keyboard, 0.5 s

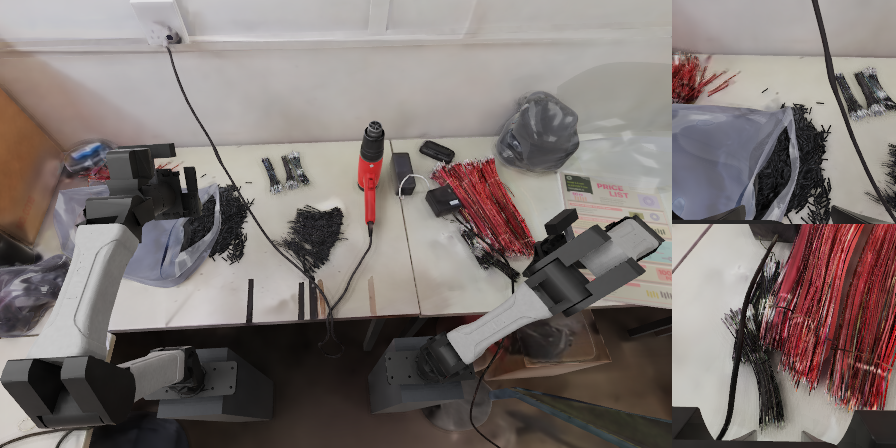R 502 832 343, -48 79 38, 79 20 57, 38. L -337 661 422, -4 70 71, 100 -1 7, 74. Camera 877, 1 87 50, 100 -1 0

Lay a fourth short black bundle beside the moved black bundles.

R> a25 f9 w8 i8 q5 j2 x4
